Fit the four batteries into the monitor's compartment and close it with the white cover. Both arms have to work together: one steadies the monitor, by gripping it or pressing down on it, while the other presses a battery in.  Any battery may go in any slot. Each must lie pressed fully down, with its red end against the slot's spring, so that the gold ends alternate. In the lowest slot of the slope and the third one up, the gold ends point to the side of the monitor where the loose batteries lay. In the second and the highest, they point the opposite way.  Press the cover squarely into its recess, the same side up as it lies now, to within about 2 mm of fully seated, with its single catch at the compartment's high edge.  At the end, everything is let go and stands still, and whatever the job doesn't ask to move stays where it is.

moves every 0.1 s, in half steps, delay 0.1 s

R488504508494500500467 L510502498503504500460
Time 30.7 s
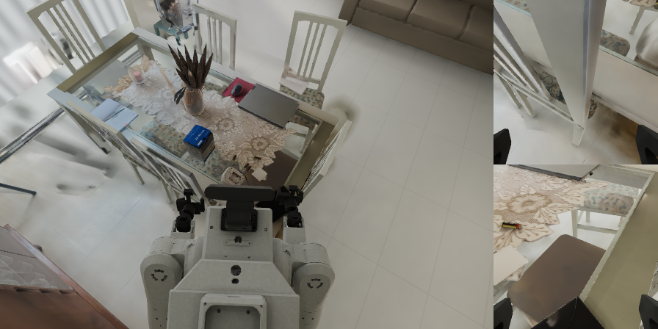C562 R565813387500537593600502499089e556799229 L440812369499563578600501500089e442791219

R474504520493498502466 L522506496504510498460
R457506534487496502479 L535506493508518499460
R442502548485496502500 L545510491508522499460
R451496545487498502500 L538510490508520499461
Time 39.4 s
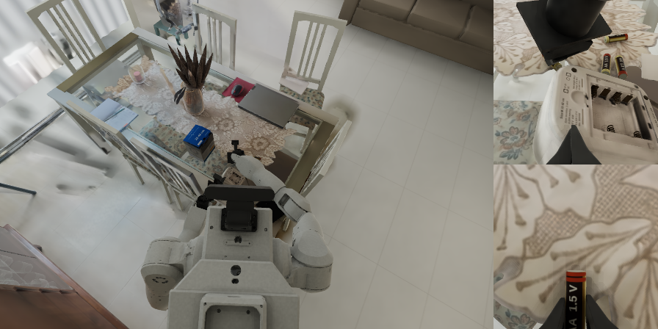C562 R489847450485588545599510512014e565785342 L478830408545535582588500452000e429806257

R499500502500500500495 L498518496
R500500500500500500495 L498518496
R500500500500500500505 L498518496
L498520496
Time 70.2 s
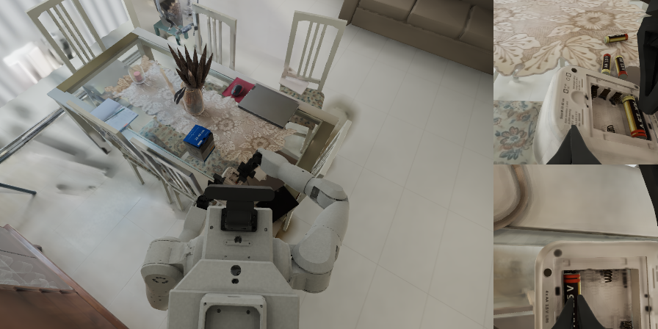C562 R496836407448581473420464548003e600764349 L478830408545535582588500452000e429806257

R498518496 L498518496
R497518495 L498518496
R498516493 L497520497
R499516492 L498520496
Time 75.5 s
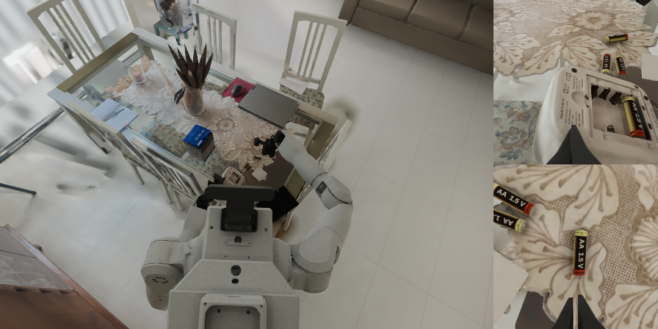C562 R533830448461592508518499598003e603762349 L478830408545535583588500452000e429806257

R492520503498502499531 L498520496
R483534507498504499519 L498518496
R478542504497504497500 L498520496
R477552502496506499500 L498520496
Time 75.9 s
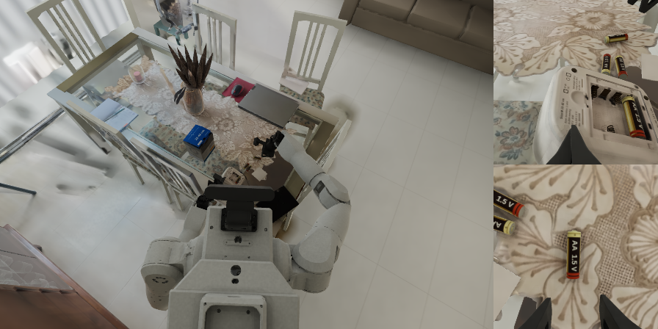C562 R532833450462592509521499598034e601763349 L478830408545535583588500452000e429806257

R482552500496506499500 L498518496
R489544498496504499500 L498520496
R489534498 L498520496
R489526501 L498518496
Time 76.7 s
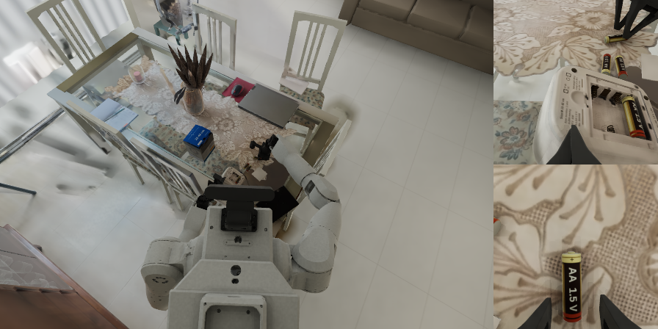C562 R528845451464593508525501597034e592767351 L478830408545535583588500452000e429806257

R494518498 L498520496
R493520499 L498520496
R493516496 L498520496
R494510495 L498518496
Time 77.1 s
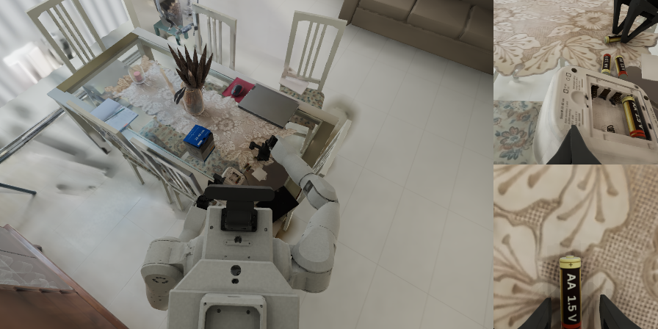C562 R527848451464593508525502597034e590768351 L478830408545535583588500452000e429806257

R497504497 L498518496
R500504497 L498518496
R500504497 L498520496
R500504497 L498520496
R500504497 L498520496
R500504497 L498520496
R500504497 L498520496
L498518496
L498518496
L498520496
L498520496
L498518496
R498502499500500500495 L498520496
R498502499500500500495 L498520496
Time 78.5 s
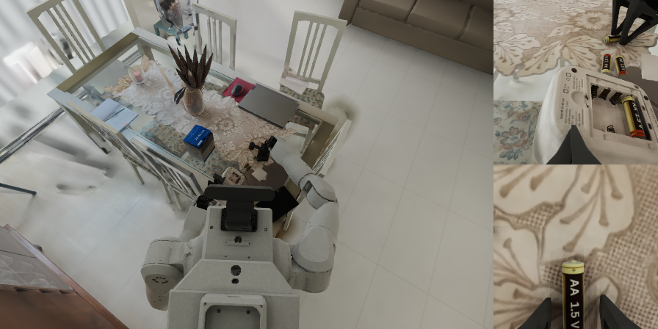C562 R527848451464593508524502597033e590768351 L478830408545535583588500452000e429806257

R500502500500502500490 L498518496
R502502501501502498490 L498518496
R503502503501502498490 L498520496
R503500505501502498490 L498518496
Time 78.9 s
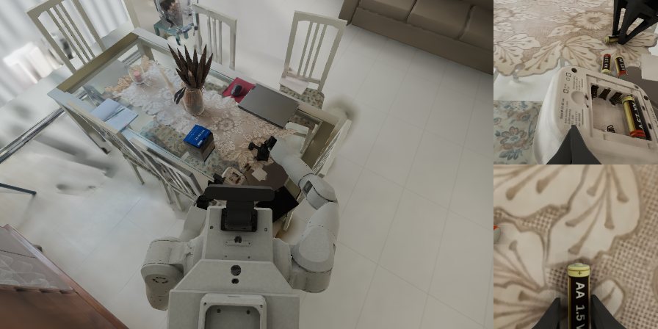C562 R526848450463593507524502597019e590768351 L478830408545535583588500452000e429806257

R505502504501502498491 L498518496
R506502505501502498493 L498518496
R506502505501502498495 L498520496
R503500505501502498495 L498520496
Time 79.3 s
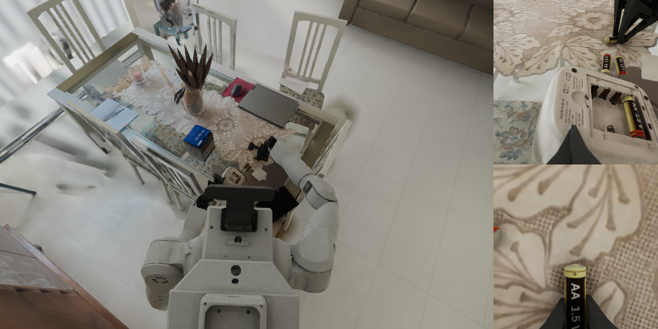C562 R526848450463593507524502597014e590768351 L478830408545535583588500452000e429806257

R508486507501500498505 L498520496
R510474506 L498518496
R504454495504490495500 L498518496
R496438486505482497500 L498520496
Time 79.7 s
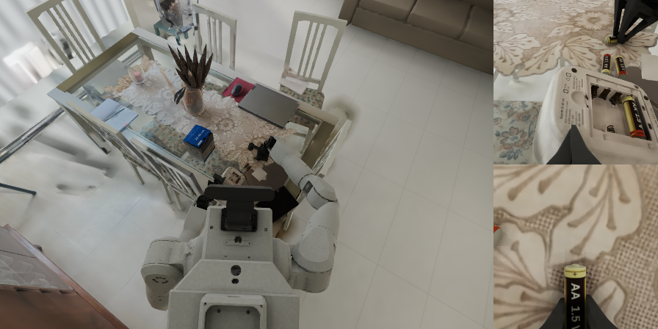C562 R526847449465593507523501597014e591768351 L478830408545535583588500452000e429806257

R483440477507472498500 L498518496
R475444473510466498500 L497518497
R472456468513462498500 L498520496
R471468464513462498500 L498520496
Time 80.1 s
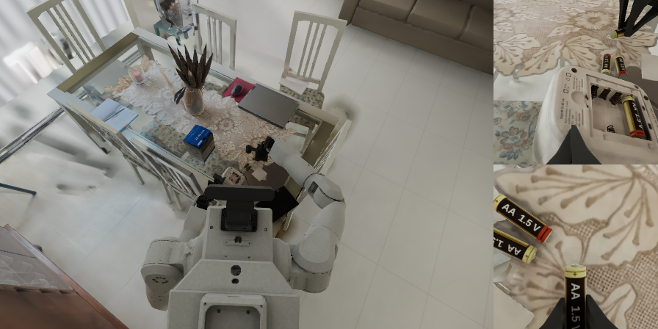C562 R523840444466594506503494600014e597765350 L478830408545535583588500452000e429806257

R475474465511464496500 L498518496
R476474463510464498500 L498518496
R475474462510462498500 L497520497
R476470466511462496500 L498520496
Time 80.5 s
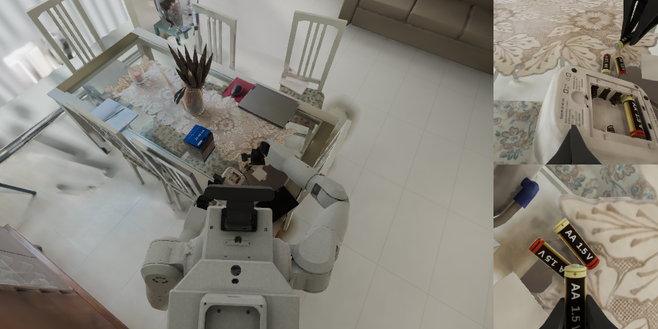C562 R516838434467594505474486595014e602763349 L478830408545535583588500452000e429806257

R477468469513464498500 L498518496
R472468468513464501500e514494496 L498518496
R474472466511464502500e514496493 L498520496
R475478462511464502500 L497520497
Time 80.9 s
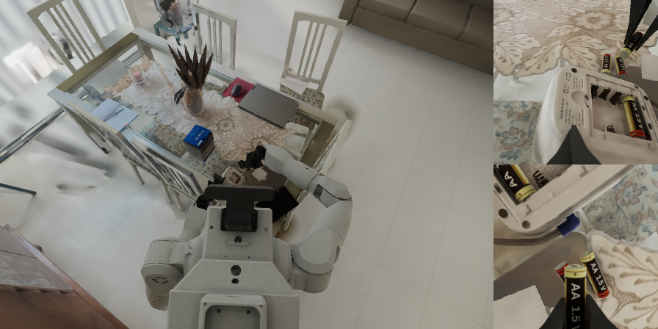C562 R510833428467594506450477584014e604761349 L478830408545535583588500452000e429806257

R476480461510464504500 L498518496
R477480459510462504500 L498518496
R476476463511464502500 L498520496
R475474465513464503500 L498520496
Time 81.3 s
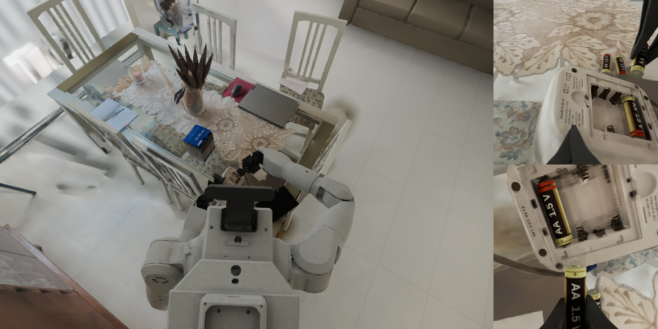C562 R505833418463593503431471566014e607761348 L478830408545535583588500452000e429806257

R474474472513466503500 L498518496
R480480477509472502500 L498518496
R488486487506482500500 L498520496
R491494495503492500500 L497520497
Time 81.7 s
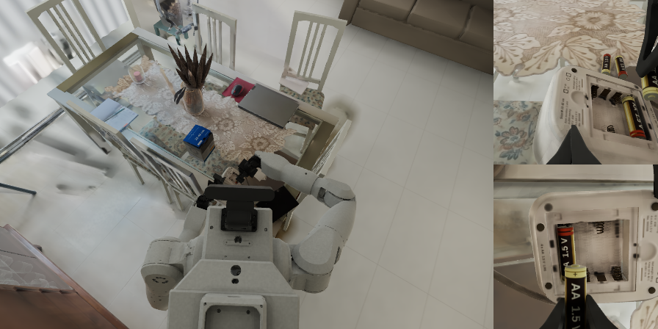C562 R501831412461592501421466551014e608760348 L478830408545535583588500452000e429806257

R490500499502494501500 L497518497
R490502499 L498518496
R491504498501496498500 L498520496
R492502501 L498520496
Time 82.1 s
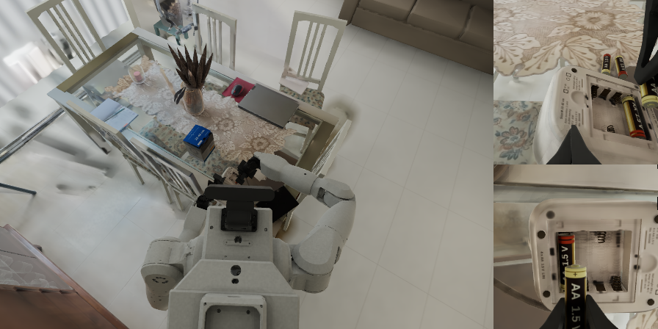C562 R499832412460592502420465548014e607760348 L478830408545535583588500452000e429806257

R493504502 L498520496
R495502503 L498520496
R497500503 L498518496
R497498503 L498520496
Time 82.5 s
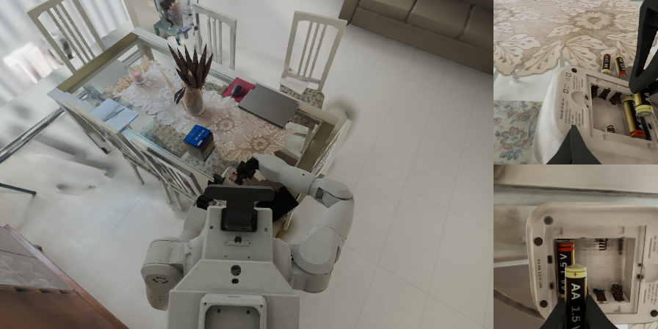C562 R498834411461592502419465547014e606761348 L478830408545535583588500452000e429806257

R499496504 L498520496
R499494504 L497518497
R499492504 L498520496
R499490504e498504499 L498520496
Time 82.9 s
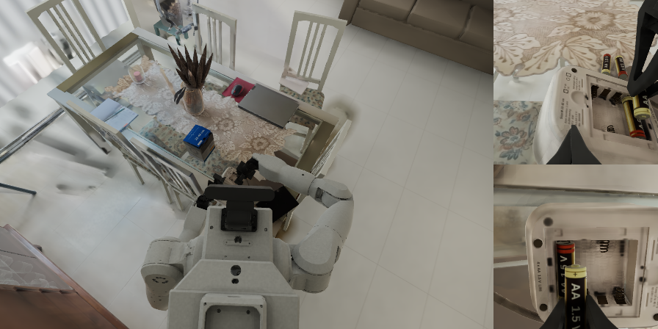C562 R498835412461592502419465547014e605761348 L478830408545535583588500452000e429806257

R499492502 L498518496
L497518497
L498520496
L498518496
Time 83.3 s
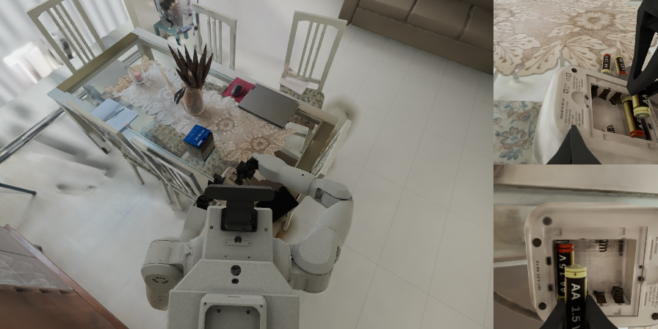C562 R498835412461592501419465547014e605762348 L478830408545535583588500452000e429806257

L498518496
L498520496
L498520496
L497520497
L498518496
L498518496
R494504500 L498520496
R489510501 L498520496
R483514498499500502500 L498518496
R483514496 L498518496
R486512495 L497518497
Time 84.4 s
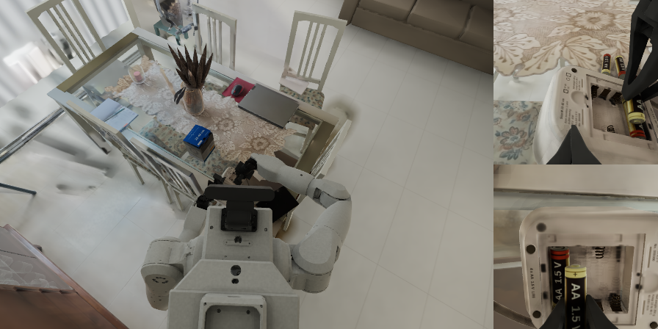C562 R496836411461592501419465547014e603763348 L478830408545535583588500452000e429806257

R490508496 L498520496
R491504495 L498520496
R491502492 L498518496
R494502492 L498520496
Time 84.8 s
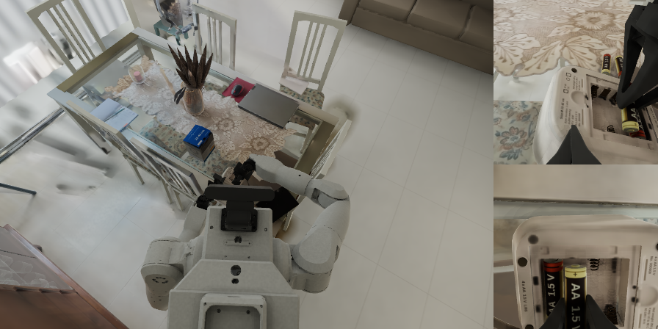C562 R494837411461592501419465547014e602763348 L478830408545535583588500452000e429806257

R495502493 L498520496
R495502496 L498518496
L498518496
L498520496
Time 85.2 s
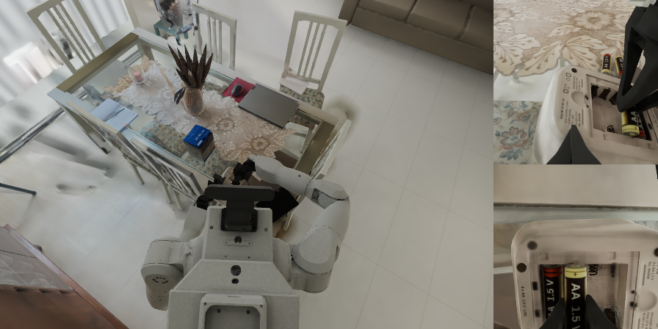C562 R493837410461592501419465547014e602764348 L478830408545535583588500452000e429806257

L497520497
L498520496
L498518496
L498518496
L498520496
L498518496
L498518496
L498518496
L498520496
R500500500502500501514 L498520496
R500500500502500501505 L498518496
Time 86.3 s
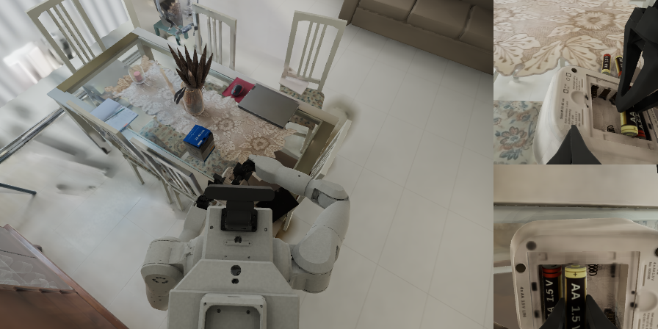C562 R493837410460592501419464547017e602764348 L478830408545535583588500452000e429806257

L498520496
R504500501 L498518496
R505498504 L498520496
R503498503 L498520496
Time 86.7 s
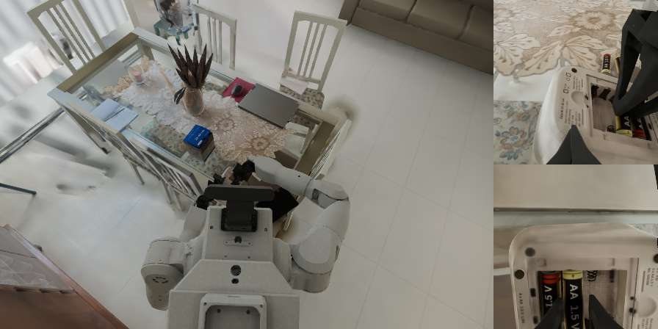C562 R493837409460592501419464546019e602764348 L478830408545535583588500452000e429806257

L498518496
R507486504 L498518496
R512472505 L498520496
R516478509 L498520496
R517486517 L498518496
R514490520 L498518496
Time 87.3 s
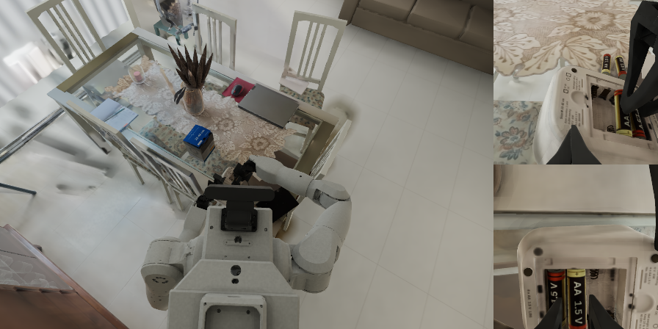C562 R494835409460592501419464546019e604763348 L478830408545535583588500452000e429806257

R511494515 L498518496
R506496508 L498520496
R506498505 L498520496
R503498503 L498518496
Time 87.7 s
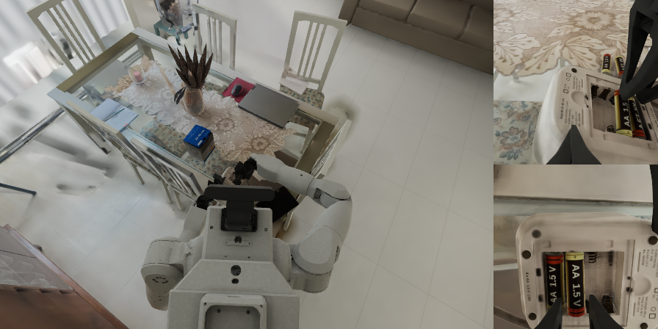C562 R495834411460592501419464546019e604762348 L478830408545535583588500452000e429806257

R503498503 L498520496
R503498503 L498520496
R503498503 L498520496
R503498503 L498520496
R503498503 L498520496
L498518496
L498518496
L498520496
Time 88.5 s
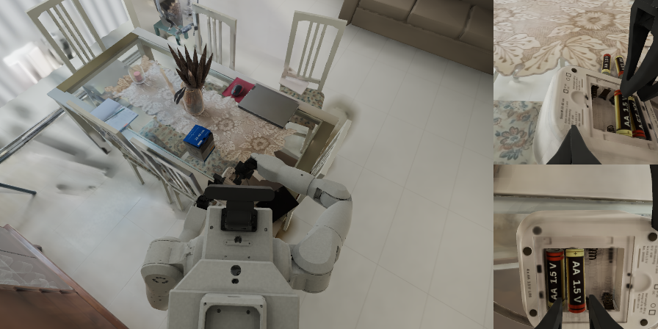C562 R496834411460592501419464546019e604762348 L478830408545535583588500452000e429806257

L497518497
L498520496
R495512496498500499490 L498520496
R491520492498500499490 L498520496
R489522491500500500495 L498518496
R487516491 L497520497
R488520489 L498520496
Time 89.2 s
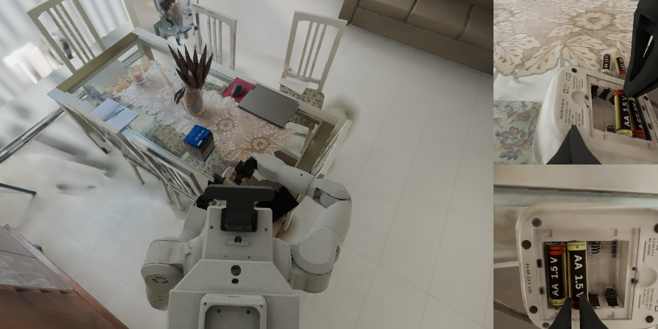C562 R496835412460592502419464547006e604762348 L478830408545535583588500452000e429806257

R491518489 L498520496
R492518491 L498518496
R491522489 L498520496
R491526489 L498520496
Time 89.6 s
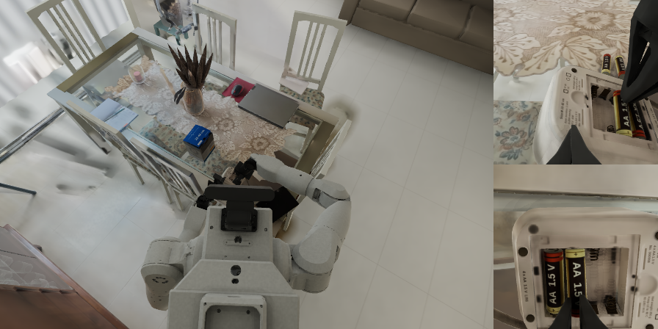C562 R495836412460592502419464547006e603763348 L478830408545535583588500452000e429806257

R492526488 L498518496
R493524486 L498518496
R495518485 L498520496
R492518485 L498520496
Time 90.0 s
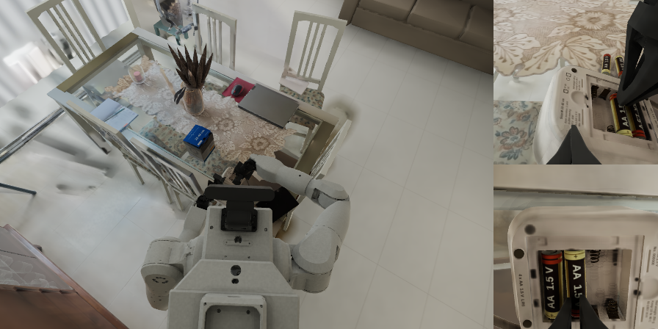C562 R495837412460592503419463547006e602764348 L478830408545535583588500452000e429806257

R493516486 L498518496
R493514486 L498520496
R493512486 L498520496
R493514486 L498520496
R493514486 L498518496
R493512486 L498518496
R493512486 L498520496
R493514486 L498520496
R493512486 L498518496
R493512486 L498518496
R493512486 L498520496
R493512486 L497520497
R498498490 L498520496
R502484494 L498518496
R516474503497500497500 L498518496
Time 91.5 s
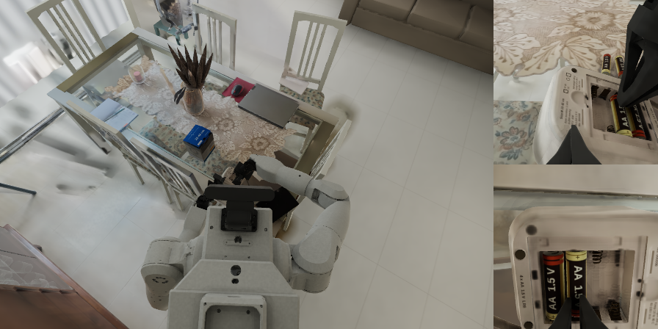C562 R495838412460592502419464547006e603763348 L478830408545535583588500452000e429806257

R525460514495500496500 L498520496
R540462545497502492500 L497520497
R549466572498502487500 L498518496
R534472564501502490500 L498518496
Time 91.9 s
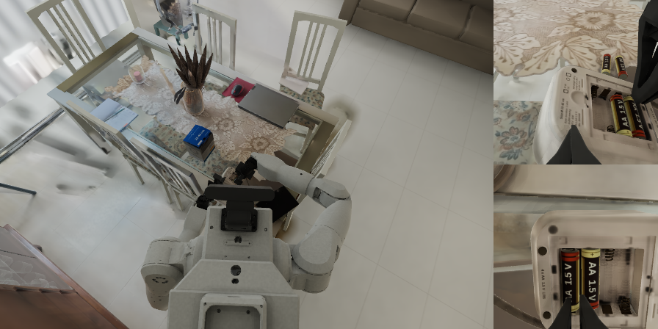C562 R499836412465593497417470548006e603761349 L478830408545535583588500452000e429806257

R531478559498502490500 L498520496
R532484554495500488500 L498520496
R532490554495500488500 L498518496
R534488556496502489500 L498518496
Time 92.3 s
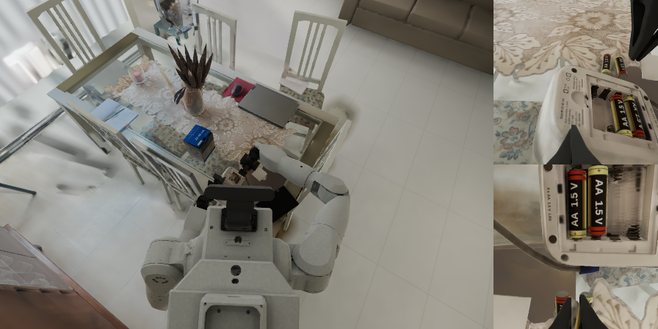C562 R508834424474596494416480550006e600758354 L478830408545535583588500452000e429806257

R531486553498502490500e476492519 L497520497
R525486548498500490500e476494516 L498520496
R515488534 L498518496
R510496528498500496500 L498518496
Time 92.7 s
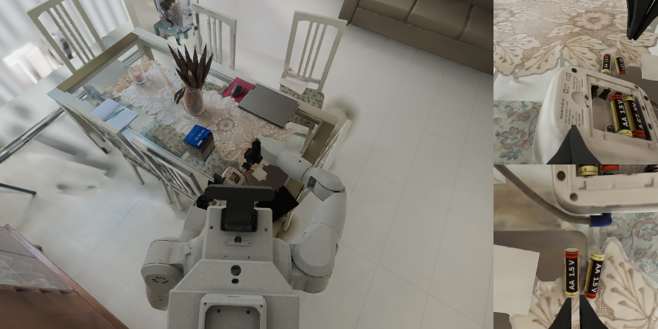C562 R514833431479597491415487551006e596756357 L478830408545535583588500452000e429806257

R512502523500500494500 L498520496
R509502521500500494500 L498520496
R501500511 L498518496
R495500506 L498520496
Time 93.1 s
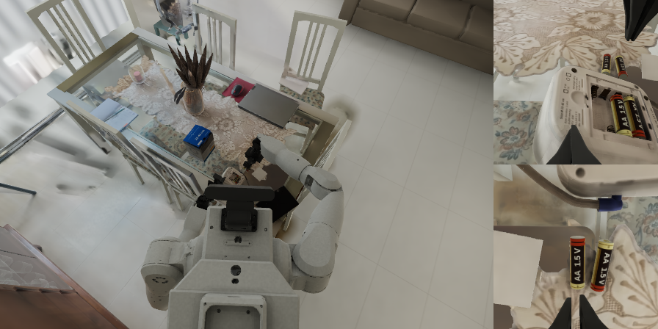C562 R515836434483598489415490551006e593756358 L478830408545535583588500452000e429806257

R496504502 L498520496
R496504502500502500500 L498520496
R497500503 L498518496
R497498503 L498520496
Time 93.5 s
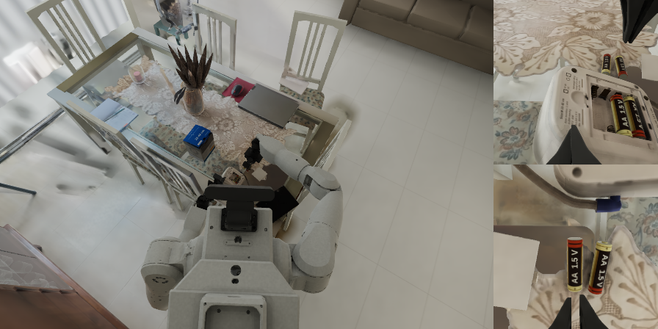C562 R515837434483598489414491551006e592757359 L478830408545535583588500452000e429806257

R497498503 L498520496
R499496504 L498520496
R499494504 L498518496
R500494506 L498518496
R500492506 L498520496
R500492506 L498520496
R500494506 L498518496
R499496504 L498520496
R500498503 L498520496
L497520497
L498520496
L498518496
L498518496
L498520496
R495514493502500501519 L498520496
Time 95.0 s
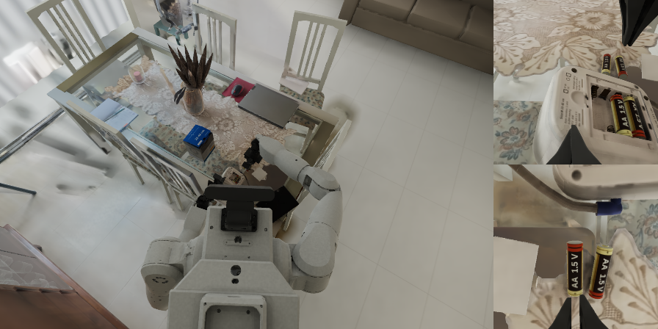C562 R515837433483598489415491551006e592757358 L478830408545535583588500452000e429806257

R492528485502500501519 L498518496
R493524486500500500512 L497518497
R494526482 L498520496
R492524488 L498518496
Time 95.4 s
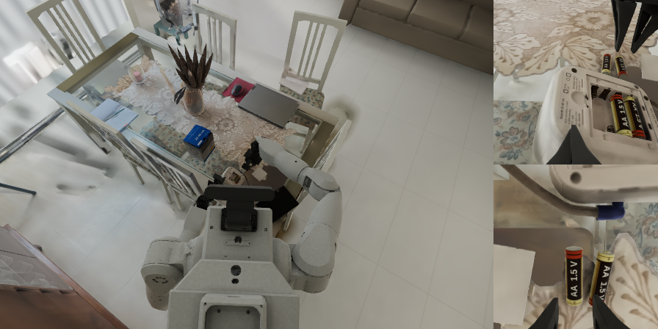C562 R514841432483598491415490551024e591759358 L478830408545535583588500452000e429806257

R489522491 L498518496
R491520489 L498520496
R494518489 L498520496
R497514492 L498518496
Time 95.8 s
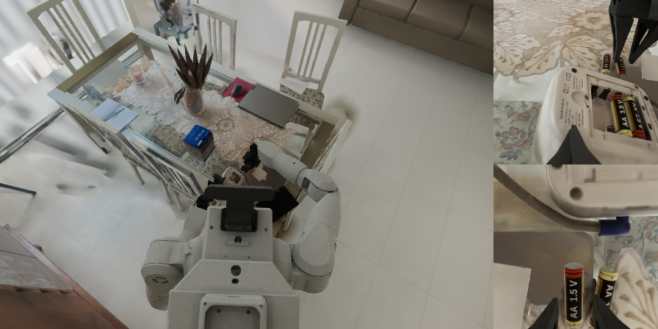C562 R512844431482598491415489551024e591760357 L478830408545535583588500452000e429806257

R497512495 L498518496
R495514496 L498520496
R494516495 L498520496
R495512493 L498520496
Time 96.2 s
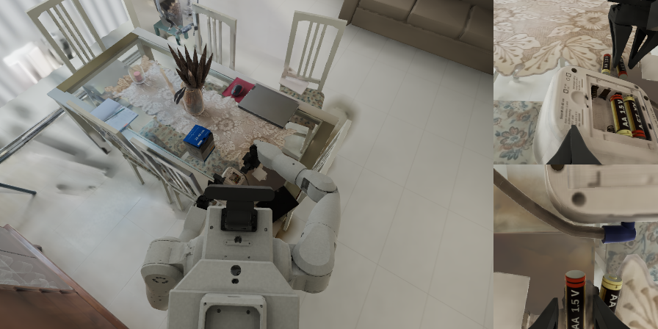C562 R512846430482598491415489551024e590761357 L478830408545535583588500452000e429806257

R497508495 L498520496
R497504497 L498518496
L498518496
L498520496
L497520497
L498518496
L498518496
L498520496
L498520496
L498518496
L498520496
L498520496
R500500500500502500495 L498518496
R500500500500502500495 L498520496
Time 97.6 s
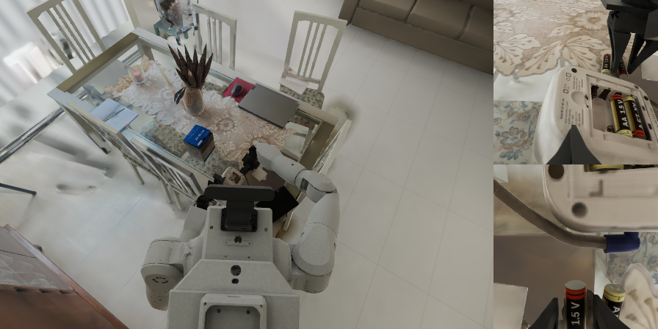C562 R511847430482598491415490551023e589761357 L478830408545535583588500452000e429806257

R500500500500500500490 L498520496
R500498500500500500491 L498520496
R500498500500500500492 L498518496
R500498500500500500493 L498520496
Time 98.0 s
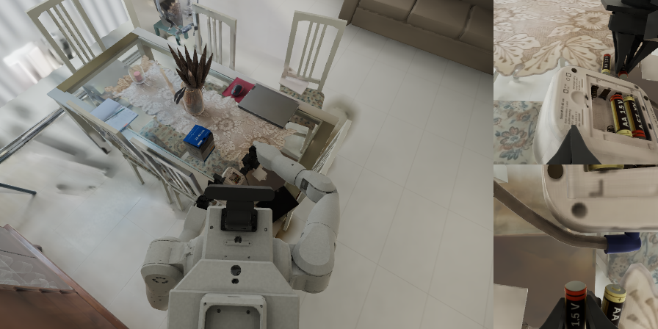C562 R511847430482598491415490552014e589762356 L478830408545535583588500452000e429806257

R502498501500500500495 L498520496
R502498501500500500495 L498520496
R503484503500500500505 L498520496
R503470505 L498518496
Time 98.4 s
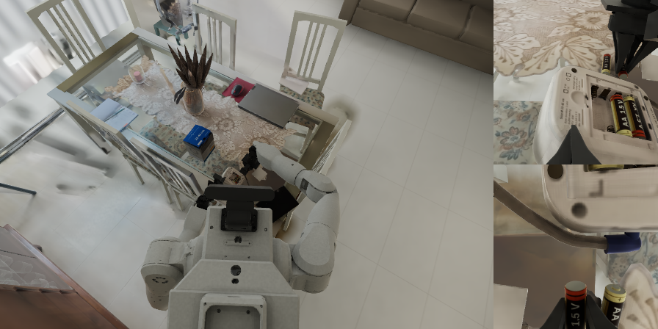C562 R511847429483598490415490551014e590761356 L478830408545535583588500452000e429806257

R491450492500500506500 L498518496
R488434487501500508500 L498520496
R472430468498498517500 L498520496
R460436452499496523500 L498518496
